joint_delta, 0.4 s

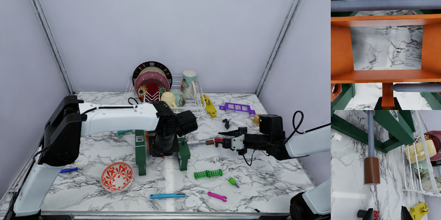R joints 10 85 22 27 -42 -82, 302 -233 91, 49 77 -42, 65 1 76, 31. L joints -65 128 109 -67 -15 -72, 234 11 83, 27 4 -96, 14 -99 -1, 12. Camera -186 11 652, 77 -1 -64, 0 -100 2

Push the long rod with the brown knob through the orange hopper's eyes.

R452596604318296510501 L500500500500500500488
